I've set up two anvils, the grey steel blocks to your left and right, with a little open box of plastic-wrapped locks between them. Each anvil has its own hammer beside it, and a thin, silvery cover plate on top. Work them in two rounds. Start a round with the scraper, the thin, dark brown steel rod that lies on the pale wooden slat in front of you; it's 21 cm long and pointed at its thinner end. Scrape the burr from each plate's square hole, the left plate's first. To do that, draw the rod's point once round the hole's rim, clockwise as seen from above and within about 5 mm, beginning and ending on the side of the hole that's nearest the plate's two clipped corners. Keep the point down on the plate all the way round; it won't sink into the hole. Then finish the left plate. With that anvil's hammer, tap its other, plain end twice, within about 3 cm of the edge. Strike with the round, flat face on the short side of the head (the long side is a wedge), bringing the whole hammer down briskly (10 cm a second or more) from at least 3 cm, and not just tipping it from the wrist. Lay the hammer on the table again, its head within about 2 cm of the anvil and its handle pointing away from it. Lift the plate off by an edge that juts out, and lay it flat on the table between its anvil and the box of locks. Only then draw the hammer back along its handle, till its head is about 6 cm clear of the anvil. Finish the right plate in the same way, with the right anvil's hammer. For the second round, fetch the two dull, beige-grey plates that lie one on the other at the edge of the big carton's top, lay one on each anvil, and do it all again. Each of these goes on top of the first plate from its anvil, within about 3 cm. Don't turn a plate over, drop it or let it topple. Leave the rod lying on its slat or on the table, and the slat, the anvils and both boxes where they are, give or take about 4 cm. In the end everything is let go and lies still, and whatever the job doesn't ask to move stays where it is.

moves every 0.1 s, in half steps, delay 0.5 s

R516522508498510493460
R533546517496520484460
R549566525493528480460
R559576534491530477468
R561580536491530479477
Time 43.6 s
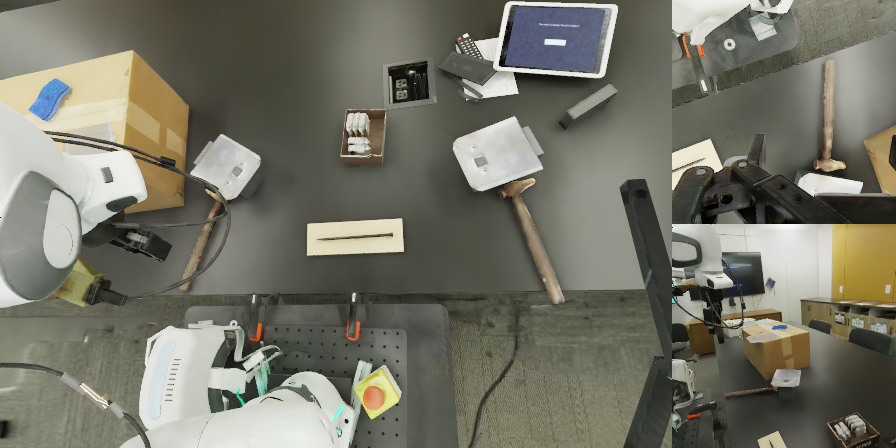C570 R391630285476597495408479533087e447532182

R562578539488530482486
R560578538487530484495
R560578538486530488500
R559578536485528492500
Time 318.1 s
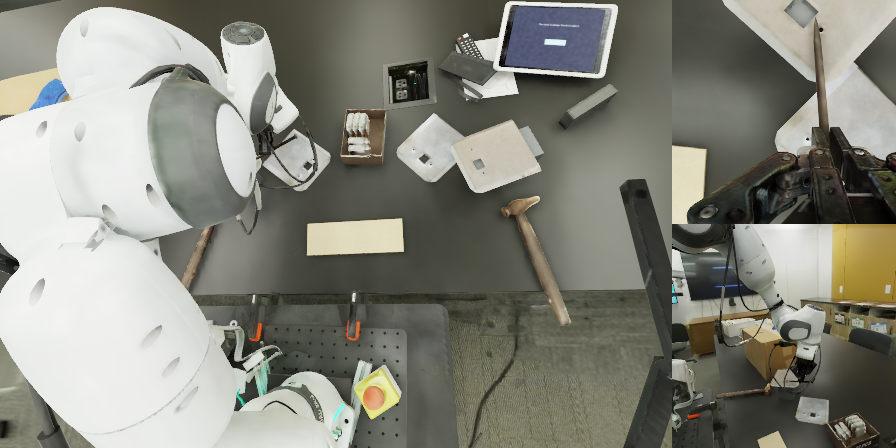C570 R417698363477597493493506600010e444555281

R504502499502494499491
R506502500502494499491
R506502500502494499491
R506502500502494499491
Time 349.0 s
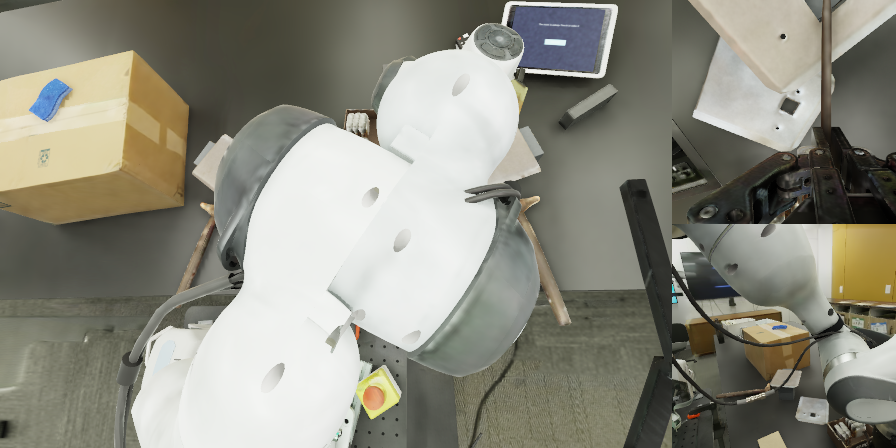C570 R522699356486599509461502408010e493560267

R498500501500504502491
R498500501499506504491
R495500503499506504491
R495500503
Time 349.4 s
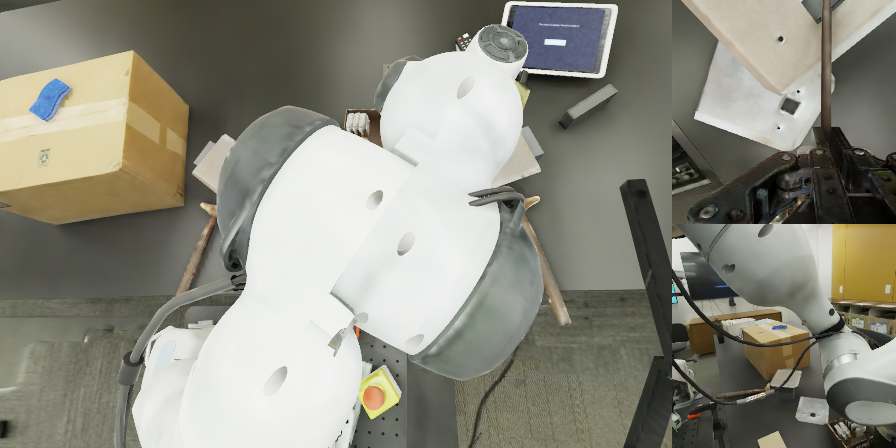C570 R523699355484598510459503409010e493560267

R495500503
R495500503499504504491
R493500504
R495500503501504504491
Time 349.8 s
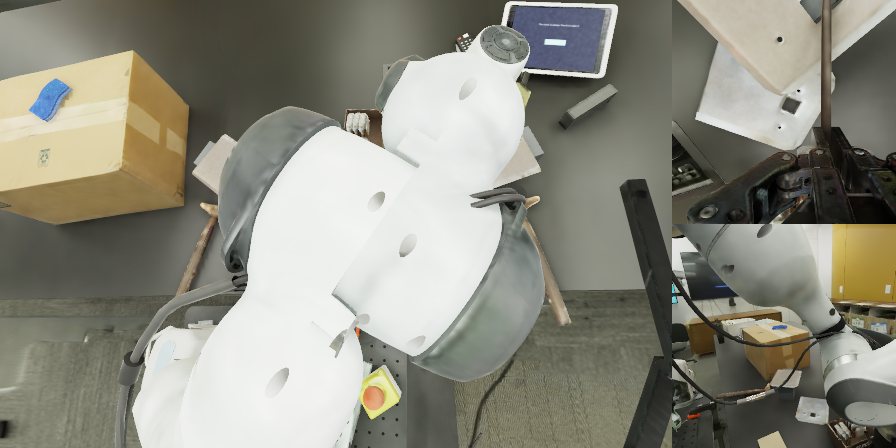C570 R523699355484598510457502410010e493560267

R495500503
R495500503
R495500503500502502491
R495500503500504502491
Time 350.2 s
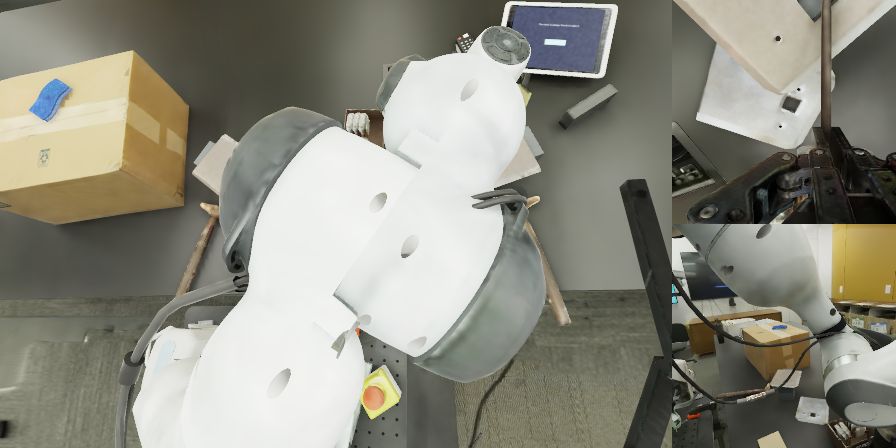C570 R522699356483598511455502411010e494560267

R495500503
R495500503499502504491
R495500503499502504491
R495500503
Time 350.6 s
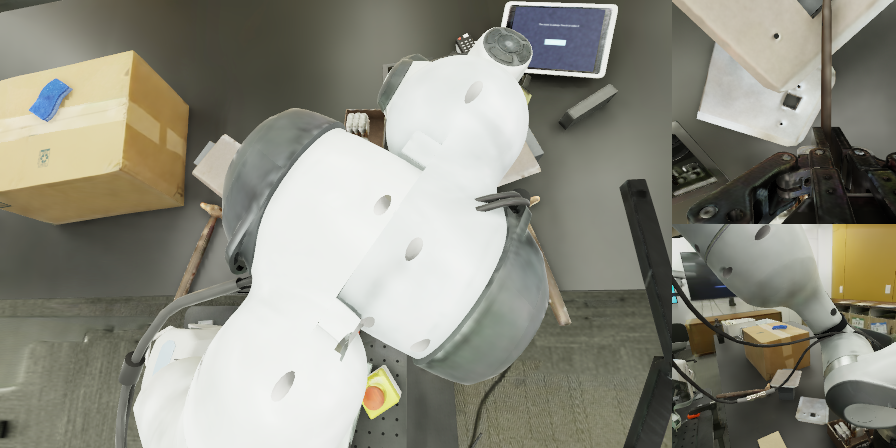C570 R522699356482598511454502411010e494561266

R497498503499502504491
R497498503499504504491
R497498503
R497498503
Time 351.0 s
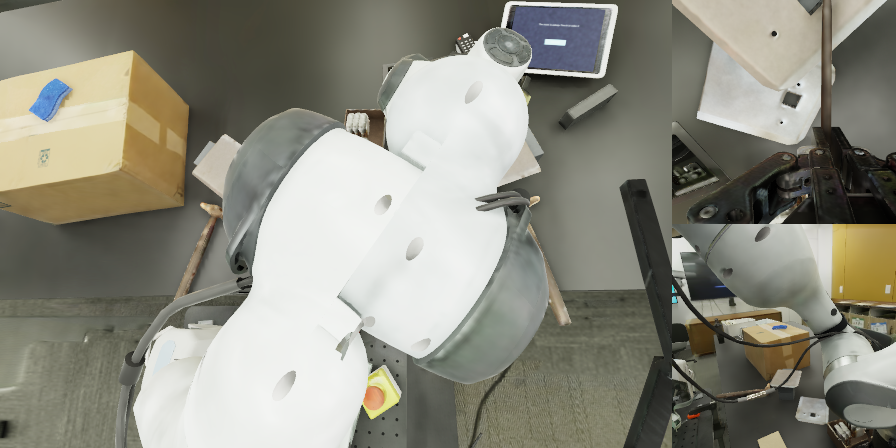C570 R521699356481598512452501412010e494561266

R497498503499502504491
hold
R500498502501504502491
R500500502
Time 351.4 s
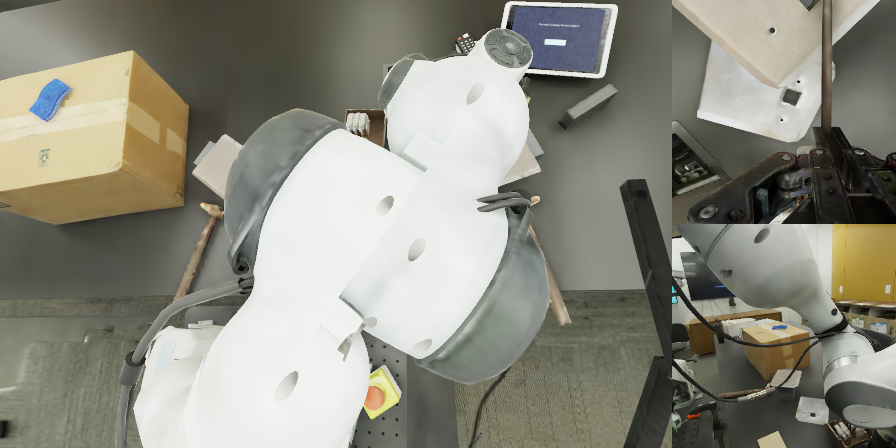C570 R521699356480597512451501413010e494561266

hold
hold
hold
hold
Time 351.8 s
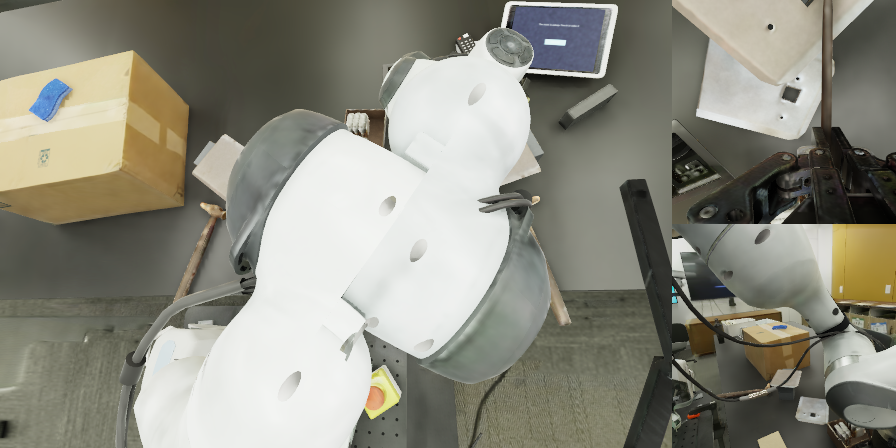C570 R520699357479597512450500414010e494561266

R498500501500502502491
hold
R498500501500504502491
R498500501
R498500501501502502491
hold
R498500501
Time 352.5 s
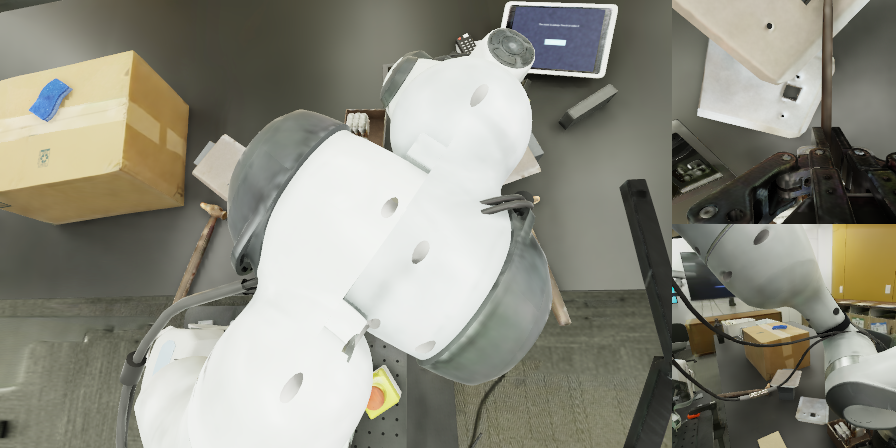C570 R520699357478597513449500414010e495561266

R498500501501500502491
hold
R496500501
R496500501501498502491
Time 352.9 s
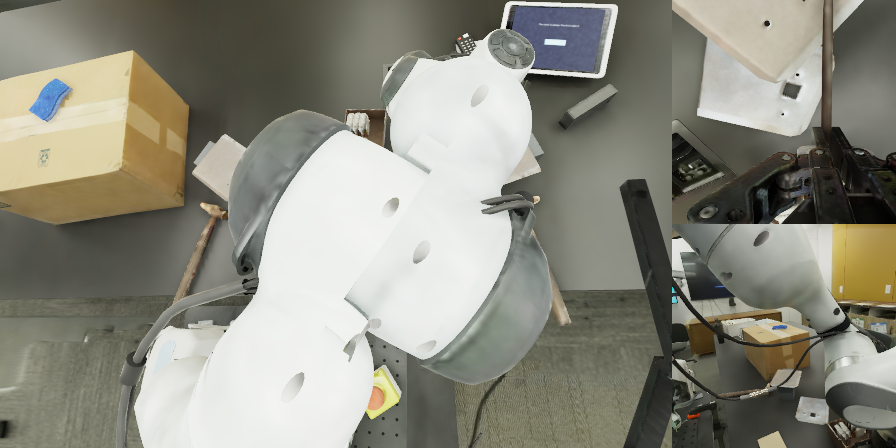C570 R519699357478597513447500415010e495561266

R496500501
R496500501501494502491
R498500501501494502491
R498500501501494502491
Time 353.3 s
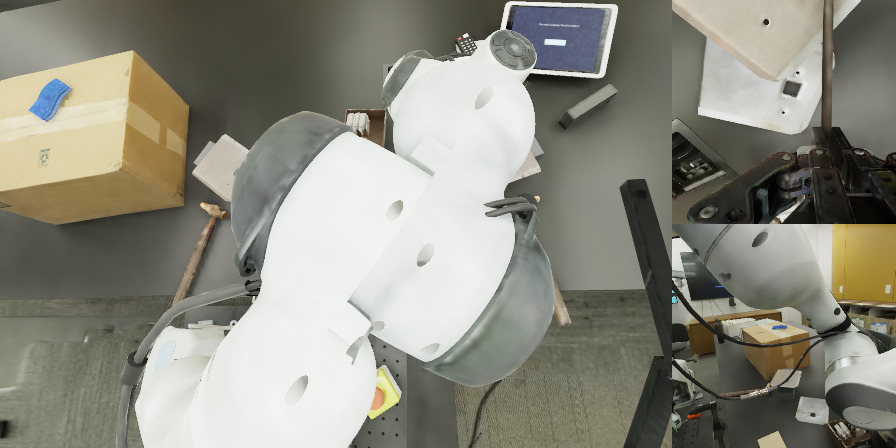C570 R519699357477596514447499415010e495561266

R497500503501494502491
R497500503502494500491
R497500503
R497500503502496500491
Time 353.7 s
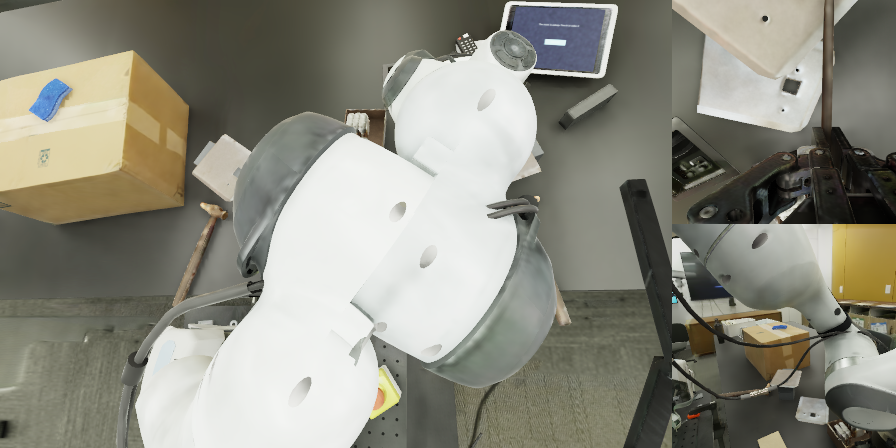C570 R519699357476596514447499415010e496562266

hold
R500498502504496501491
R501498502
R500500502
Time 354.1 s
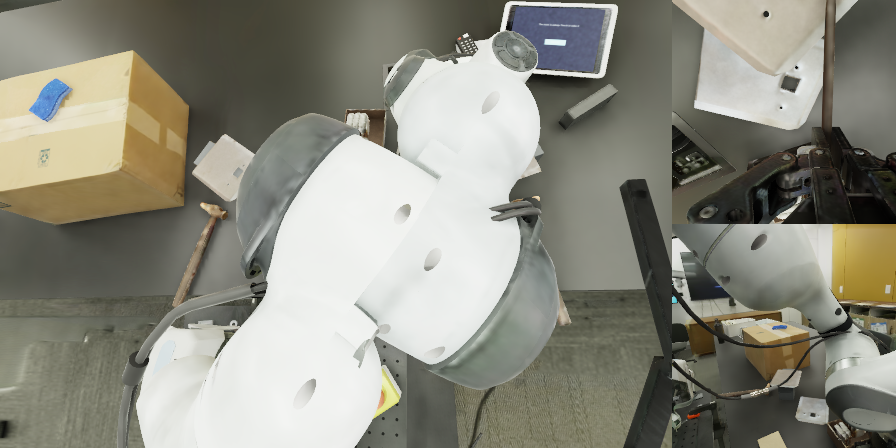C570 R518699358475596514449499414010e496562265

R500500502502498500491
R498500501502496500491
hold
R498500501501496502491
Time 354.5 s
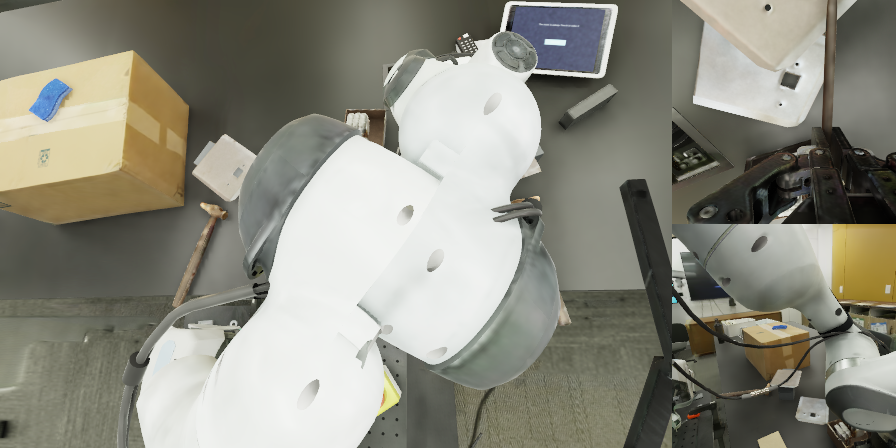C570 R518699358474595515451500413010e496562265

R498500501
R497500503
R497502503501496502491
R495502503
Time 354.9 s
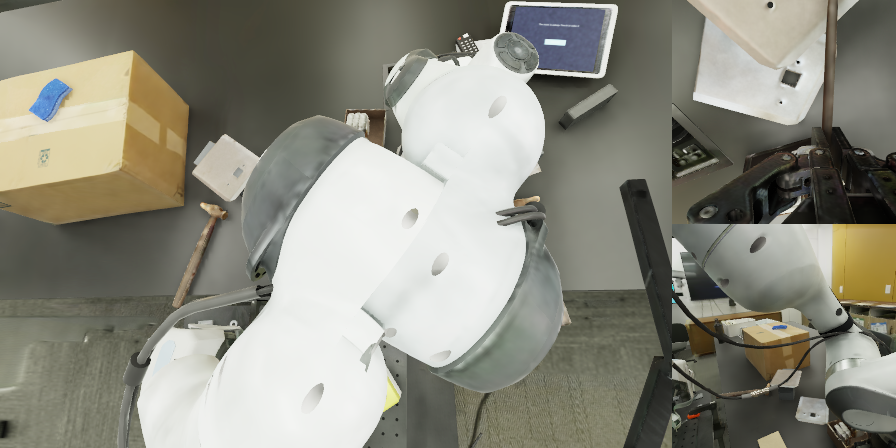C570 R517699358473595515452501412010e497562265

R496502501501496502491
R496500501
R496500501501496502491
R496500501
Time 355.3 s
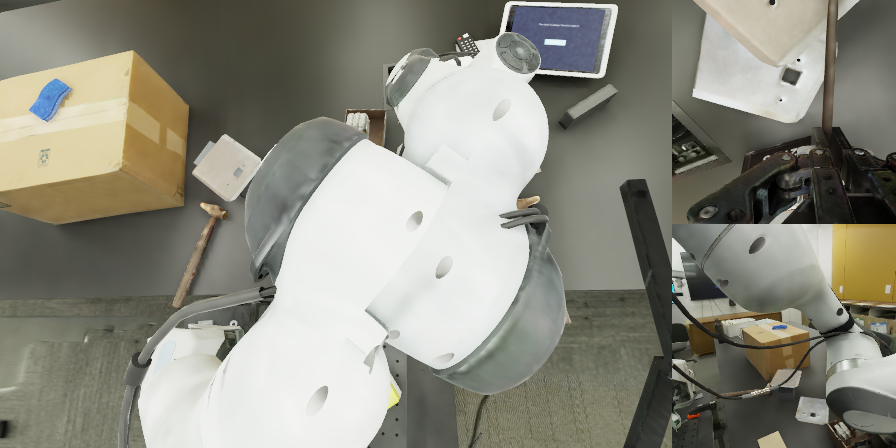C570 R517699358472595516453501412010e497563265

R496502501501496502491
R496502501
R496502501503496503491
R495502503
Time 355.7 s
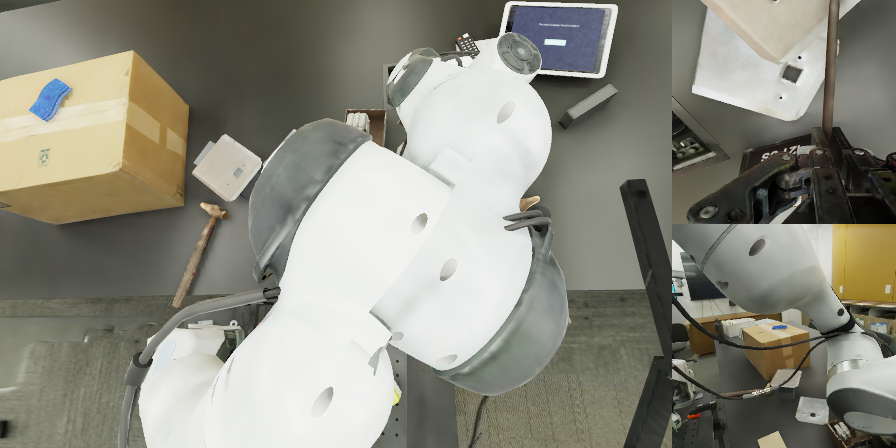C570 R517699359471594516455501411010e498563264

R496502501
hold
hold
hold
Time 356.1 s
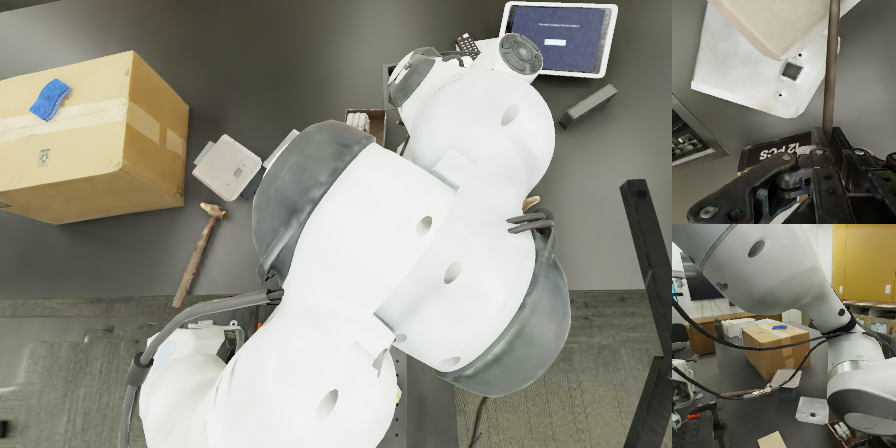C570 R516699359470594516456502410010e498563264

hold
hold
hold
R500462500499502498491
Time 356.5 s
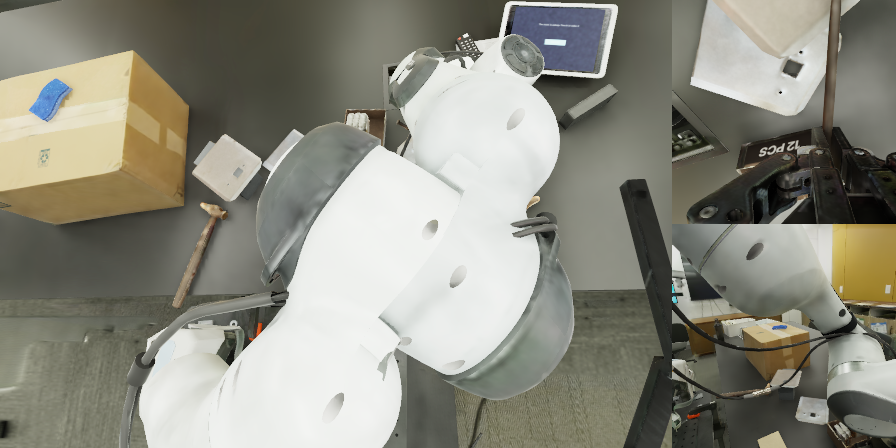C570 R516699359469594517457502410010e499563264

R500424500497506497491
R501410496488518489491
R502406486478532482491
R498420477471542476491
R494438467468544471491
R492454459469548469491
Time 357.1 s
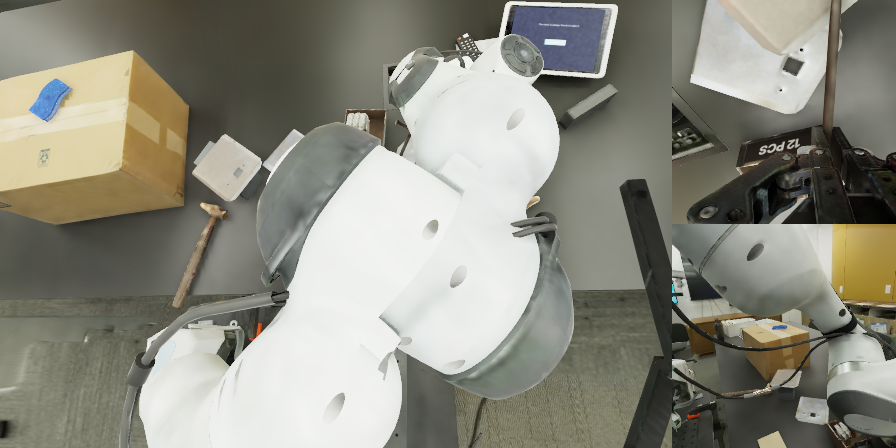C570 R516696360469594518456503410010e497561264

R493464453471550468491
R495470447473552468491
R497472448475552467491
R495476447480554466491
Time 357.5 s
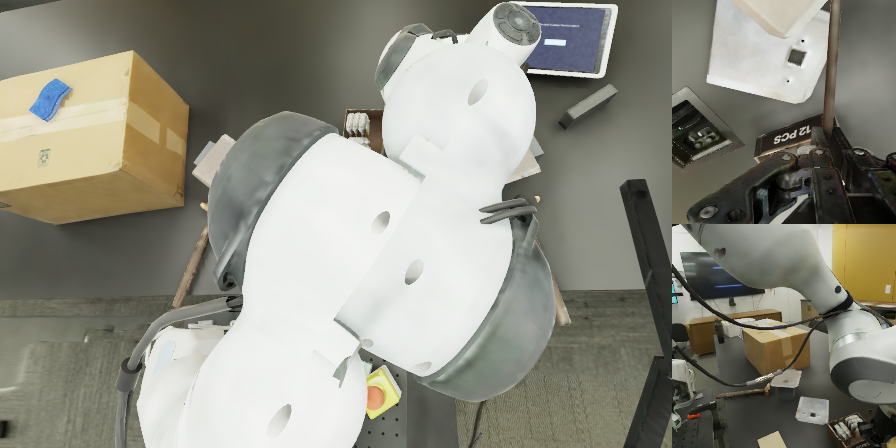C570 R514687362478597512441497419010e490556265

R493478449484554467491
R487482447488556466491
R486484449490556466491
R482488448494556466491
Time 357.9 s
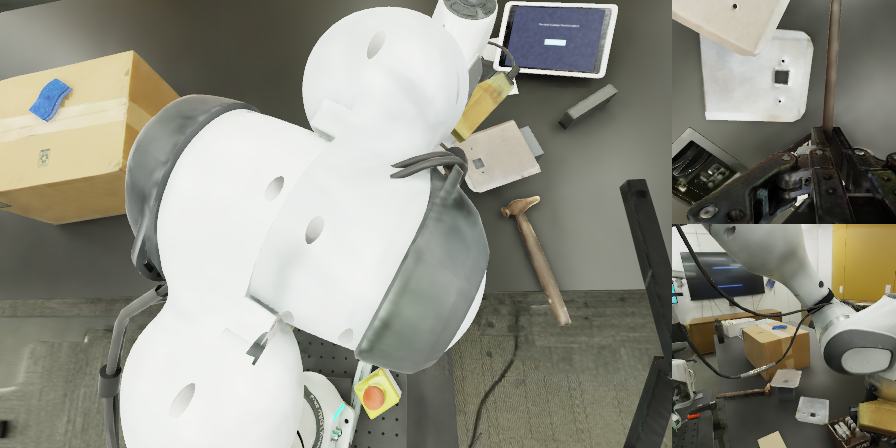C570 R512687358490599504426495433010e481552268

R480492449498556467491
R474496448502556468491
R470500449506556469491
R466502448510556469491
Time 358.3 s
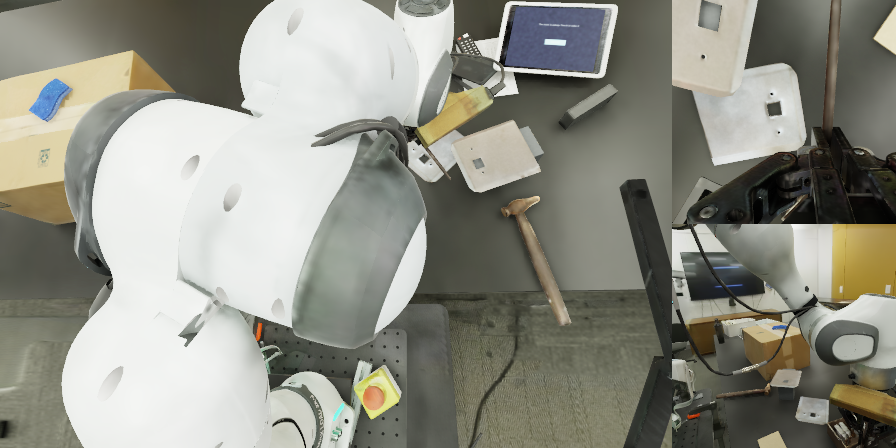C570 R508688352502600495411500454010e473549270

R462504445512556470491
R457508443513556474491
R453510442514556477491
R451512442518558480491
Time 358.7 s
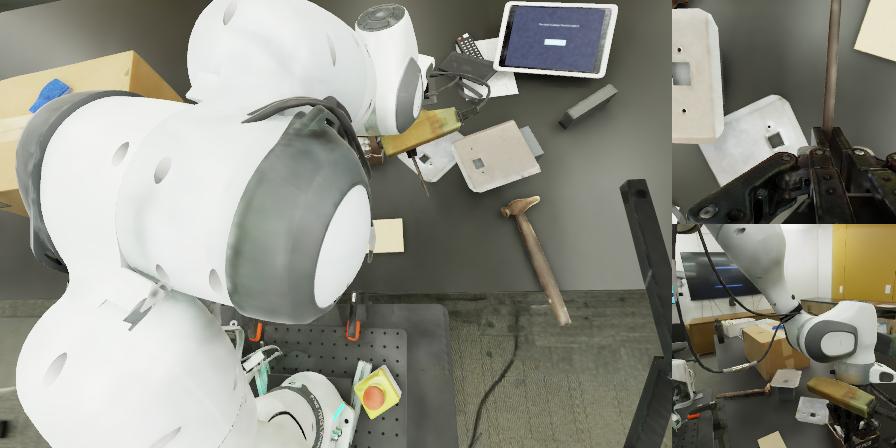C570 R503692346513598489403510479010e465548272

R448514443520558480491
R446516443520558485491
R444518444520558487491
R446522445519558490491
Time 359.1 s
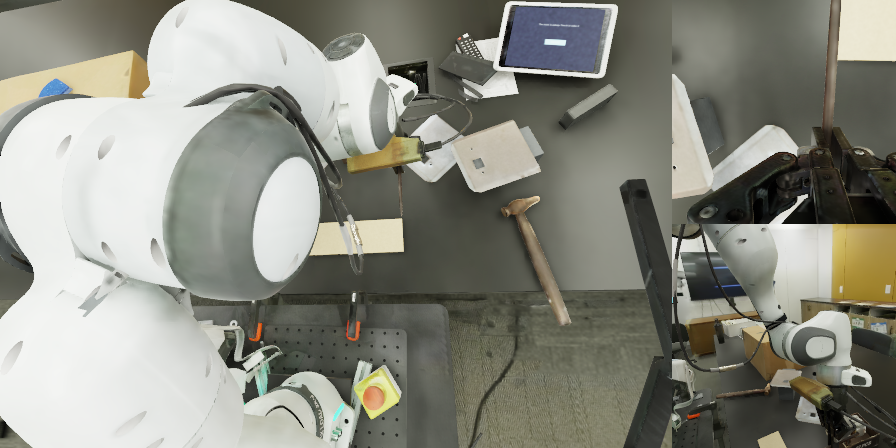C570 R495698339521597486402521505010e458548274

R447524447520558495491
R450526452521560499491
R456528456521560499491
R461530459518560501491
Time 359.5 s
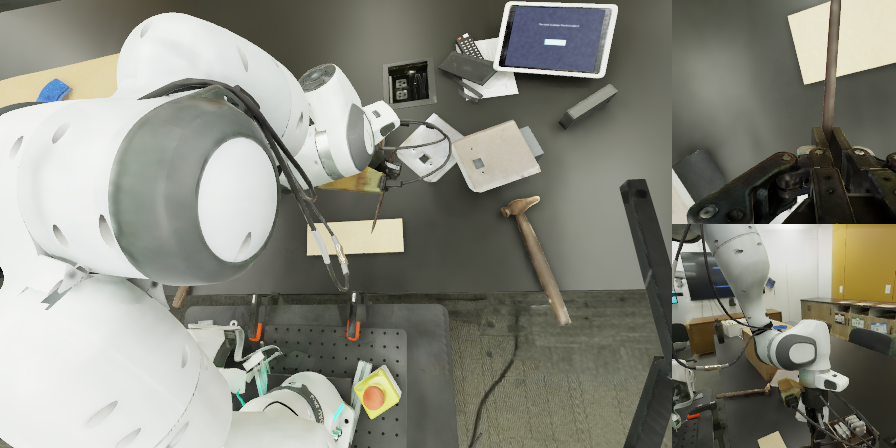C570 R485704330523596485411527536010e451548275

R462530461518560503491
R466530464517560504491
R467530467517560506491
R474530471516560508491
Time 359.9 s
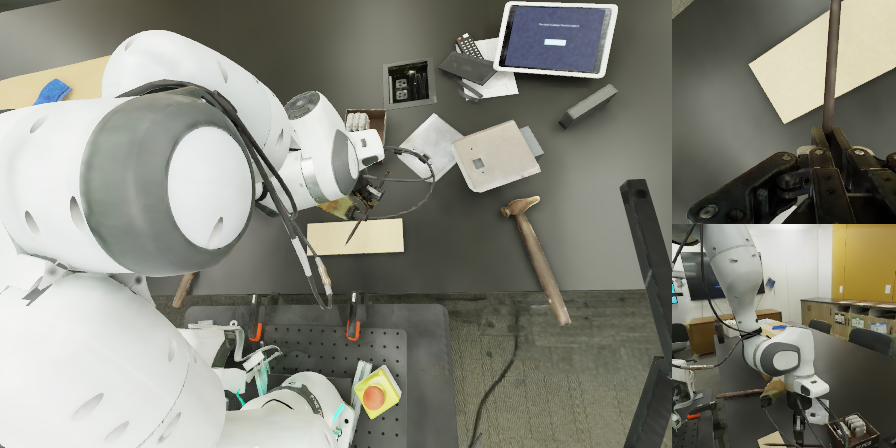C570 R477710323519597486424523561010e447549276

R482530473516560508491
R491528477516562510491
R495528480516562510491
R498526485515560512491
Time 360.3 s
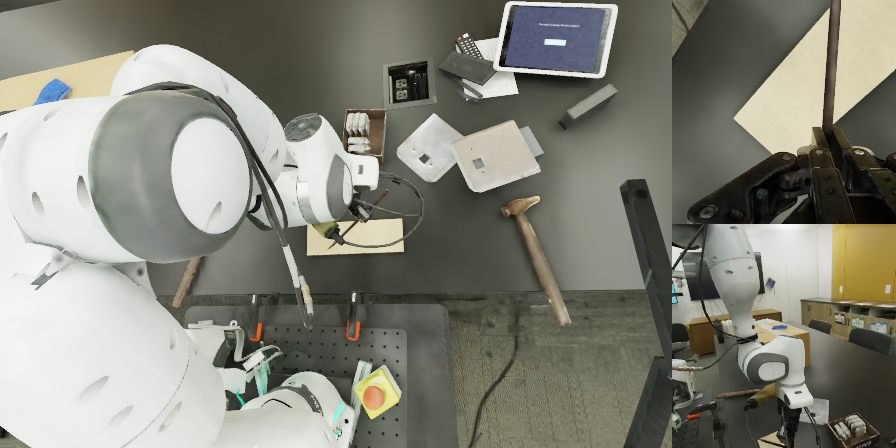C570 R471715318513598487441518579010e447551277

R499524489515560514491
R500528494513556514491
R503532497513552514491
R504524499511538507491
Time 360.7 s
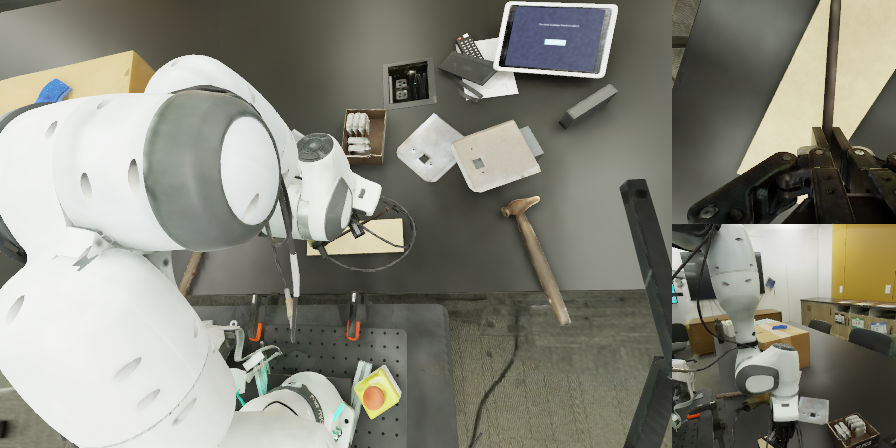C570 R468722314502600491467510594010e455554280

R503524503507526504491
R502522507506518500491
R501520511505514497491
R503514511505510497491
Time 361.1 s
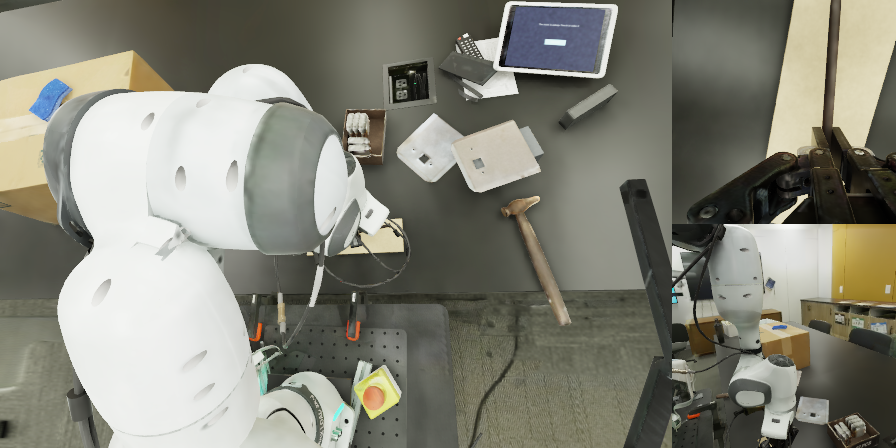C570 R467727313493600496489504599010e464558281

R506512508503510497491
R508510508503508497491
R508510508503508497491
R509510506505508497491
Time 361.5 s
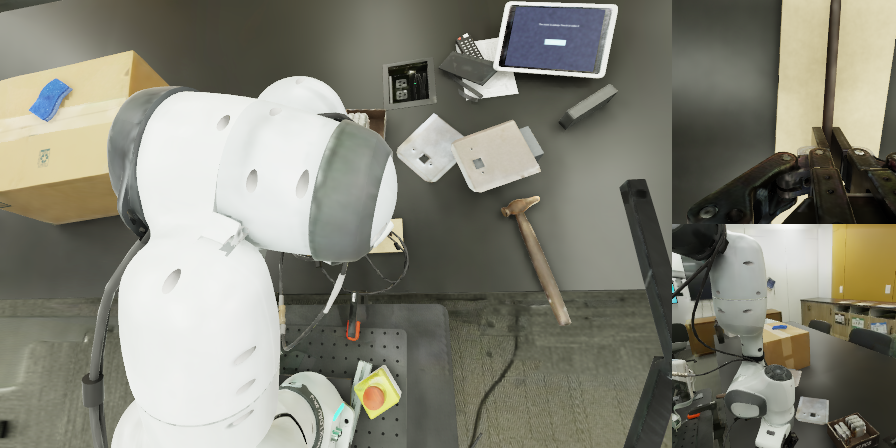C570 R467731312490599498497502600010e471562282

R509512506505508495491
R509506504503508497491
R509502504503506497491
R509498506503506497491
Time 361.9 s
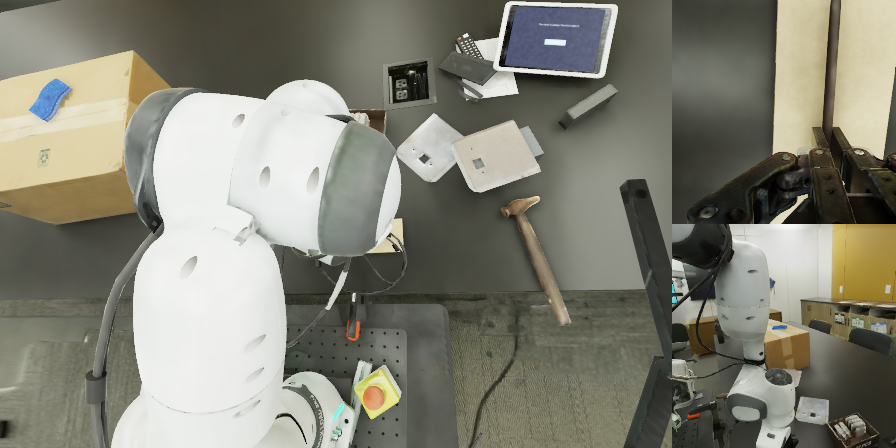C570 R466734312490599498497502600010e471565283

R509498504503506497491
R509498504503506497491
R509498506503506497491
R509498504503506497491
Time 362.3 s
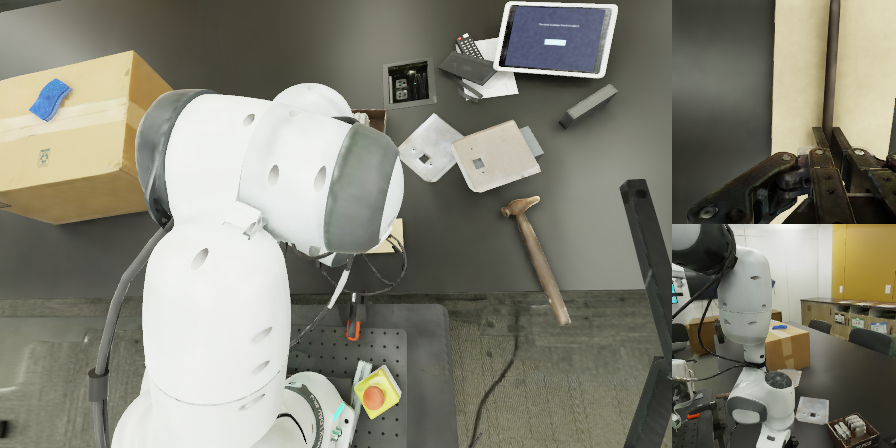C570 R466735312490599498498501600010e472567284

R508498502
R506498500
R504496499
R502496499
R500496498
R500496498
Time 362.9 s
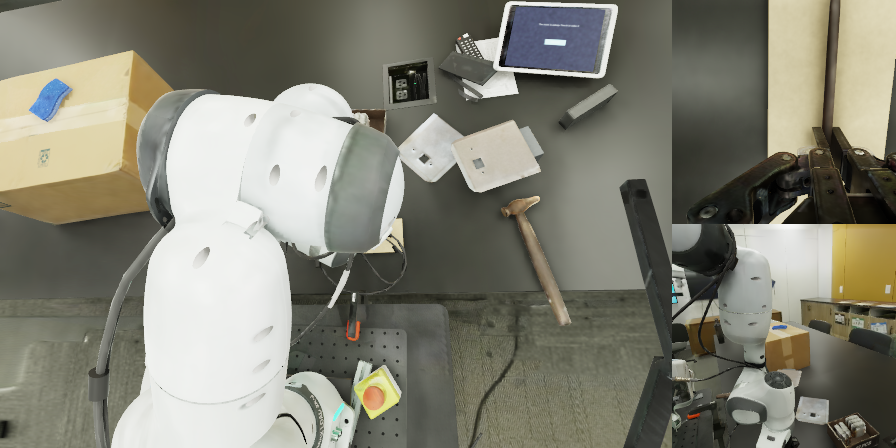C570 R467735313491600500500500600010e472567284

R500496498
R499496498
R499496498
R499496498
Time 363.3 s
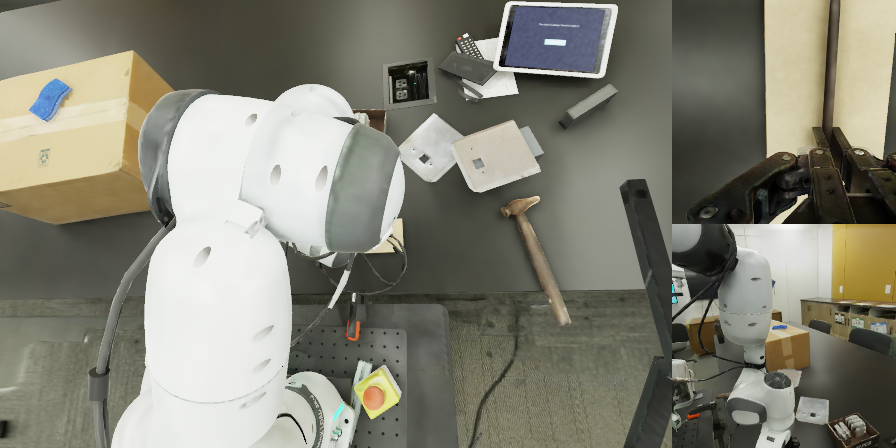C570 R468735313491600500501500600010e472567284

R499496498
R499496498
R500496498
R500496498
R500496498
R500496500
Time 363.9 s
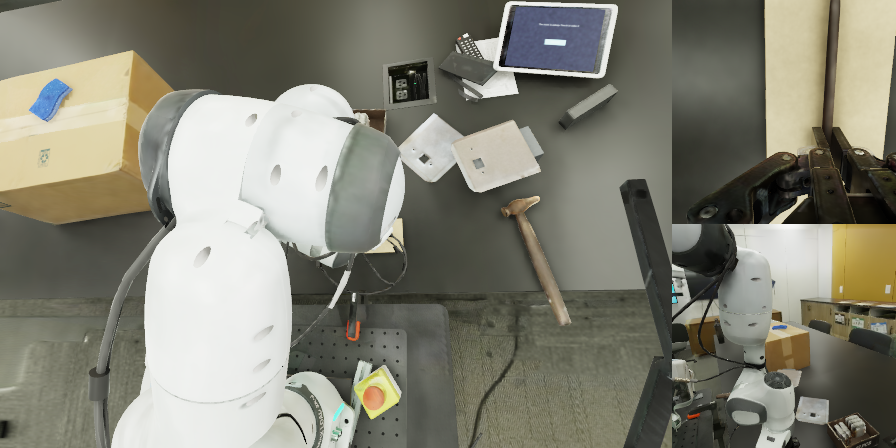C570 R468735313491600500501500600010e472567284

hold
hold
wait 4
R500500500500500500525
R500500500500500500525
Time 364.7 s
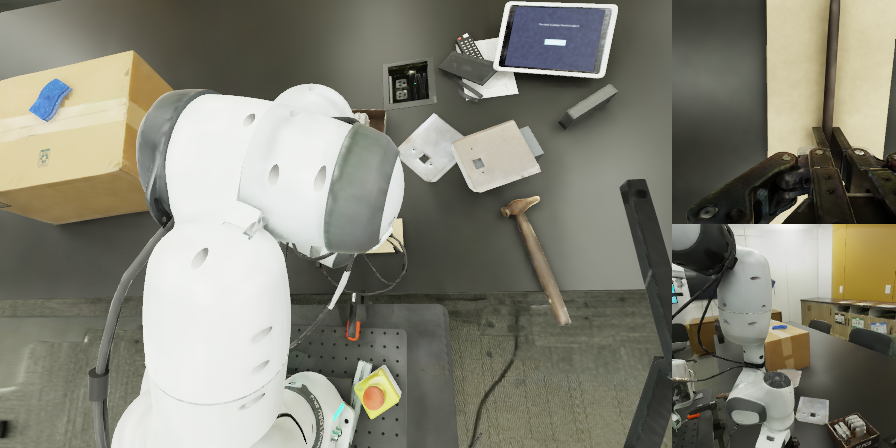C570 R468735313491600500501500600010e472567284

R500500500500500500524
R500502500500500500515
R499502498500500500506
R499502498
hold
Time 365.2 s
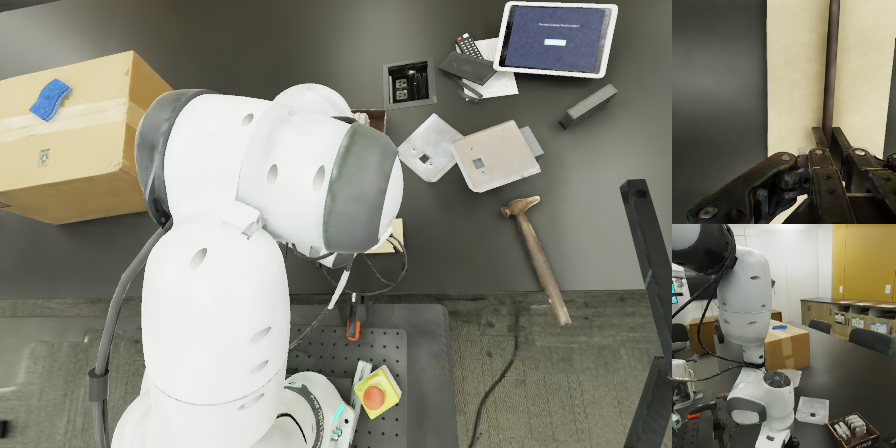C570 R468735313491600500501500600024e472566284

hold
hold
hold
hold
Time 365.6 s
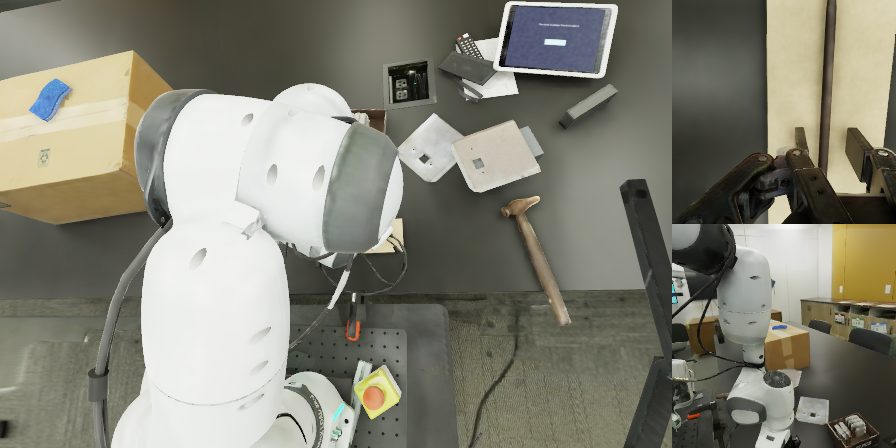C570 R468735313491600500501500600034e472566284

hold
R500462502500500500540
R500424502500498500540
R492404500501486494540
R480394497501476488531
R451408490497466487522
R425428485495460488513
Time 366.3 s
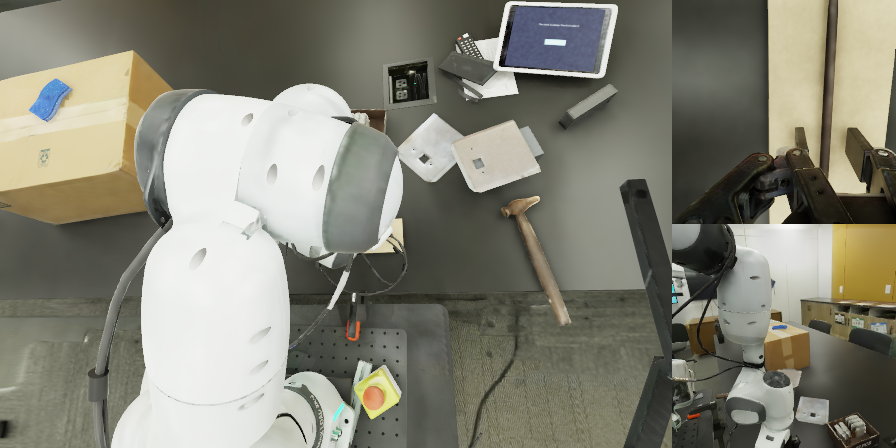C570 R468735313492600500501500600037e471564283

R409448483494462492505
R407464483493464496500
R411474484492468498500
R415480484492472498500
